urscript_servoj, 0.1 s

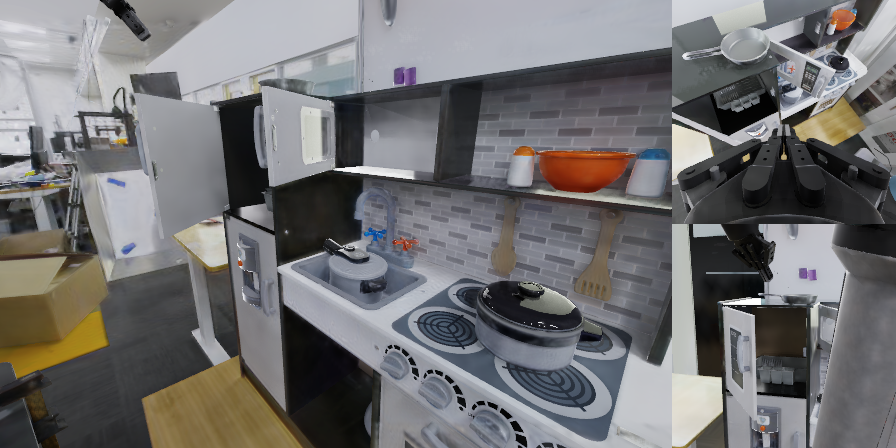R joints -139 -104 88 -88 -125 68, 321 272 457, 51 -30 -80, -52 -86 0, 1. Camera 152 -359 282, 68 68 -28, 71 -71 0
servoj([-2.4220, -1.8065, 1.5402, -1.5295, -2.1769, 1.1934])
rq_move(252)

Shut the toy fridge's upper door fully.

servoj([-2.3905, -1.7775, 1.5341, -1.5325, -2.1964, 1.2277])
rq_move(255)
